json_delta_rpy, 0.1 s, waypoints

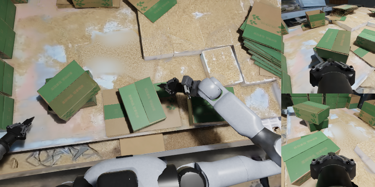R 444 -194 170, 37 65 -66, 90 -42 9, 0. L 340 425 235, 69 -40 -61, -53 -85 -5, 0. Camera 112 -58 1208, 28 -4 -96, -13 -99 0

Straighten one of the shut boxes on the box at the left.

{"right": {"position": {"x": 5.8, "y": 19.5, "z": 4.9}, "rotation": {"roll": -0.1, "pitch": -0.1, "yaw": 0.2}}, "left": {"position": {"x": 3.0, "y": -1.7, "z": -1.4}, "rotation": {"roll": 0.0, "pitch": 0.3, "yaw": -0.3}}}
